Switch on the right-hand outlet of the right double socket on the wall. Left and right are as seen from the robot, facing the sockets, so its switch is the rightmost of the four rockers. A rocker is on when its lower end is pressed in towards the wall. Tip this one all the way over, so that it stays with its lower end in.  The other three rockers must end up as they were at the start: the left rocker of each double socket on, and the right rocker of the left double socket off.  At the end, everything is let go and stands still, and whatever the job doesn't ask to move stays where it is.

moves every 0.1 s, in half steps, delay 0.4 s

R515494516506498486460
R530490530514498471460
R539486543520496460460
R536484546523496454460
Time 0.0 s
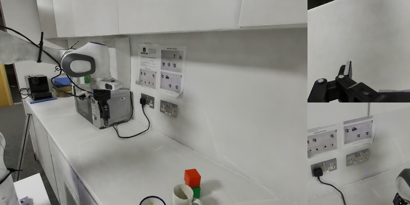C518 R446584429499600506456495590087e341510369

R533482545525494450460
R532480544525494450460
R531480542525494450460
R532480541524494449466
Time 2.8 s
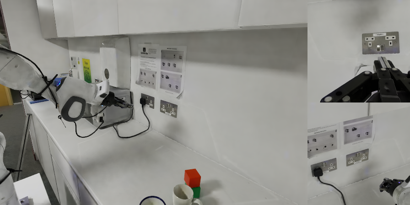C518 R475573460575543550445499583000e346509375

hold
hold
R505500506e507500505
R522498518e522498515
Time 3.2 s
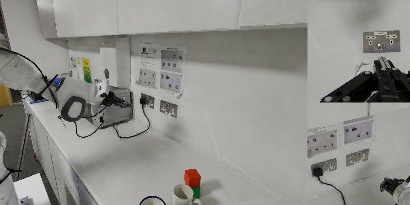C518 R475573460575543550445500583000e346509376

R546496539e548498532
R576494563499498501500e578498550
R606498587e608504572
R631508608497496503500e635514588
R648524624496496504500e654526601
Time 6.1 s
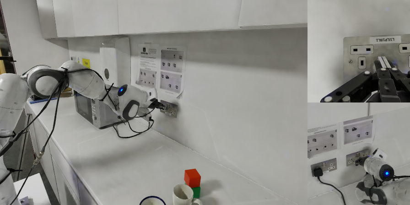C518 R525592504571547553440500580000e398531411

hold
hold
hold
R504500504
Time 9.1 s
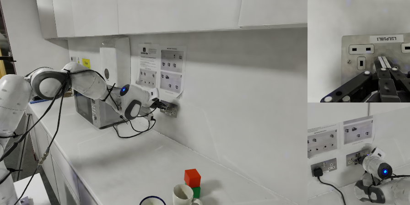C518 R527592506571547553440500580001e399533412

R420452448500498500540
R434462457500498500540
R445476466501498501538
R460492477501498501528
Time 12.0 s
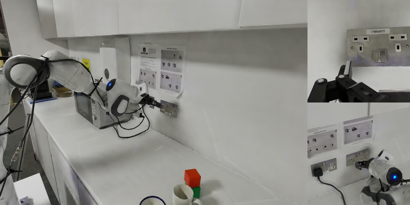C518 R512583496570547553440500580087e387520403

hold
hold
hold
hold
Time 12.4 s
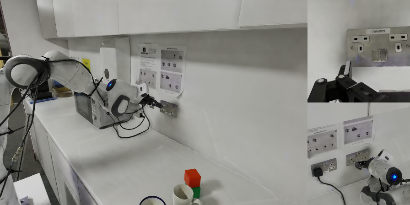C518 R513583496571547553440500580087e387521403

hold
hold
hold
hold
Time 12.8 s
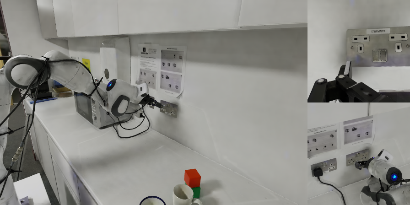C518 R513583496571547553440500580087e387521403

hold
hold
hold
hold
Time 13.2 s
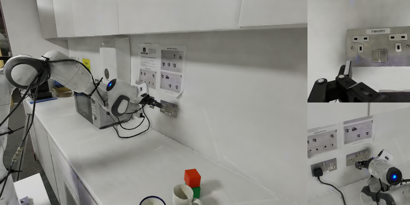C518 R513583496571547553440500580087e387521403

done
